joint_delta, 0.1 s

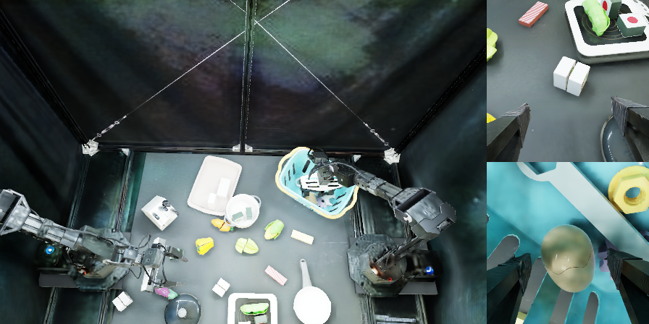R joints -56 3 35 13 48 20, 237 -253 44, -3 16 -99, 12 -98 -17, 54. L joints -15 -32 76 -17 -20 9, -53 174 131, -15 -90 -42, -99 12 8, 60. Camera -224 22 1237, 44 -2 -90, 2 -100 3

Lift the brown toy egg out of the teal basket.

R507514505503490496499
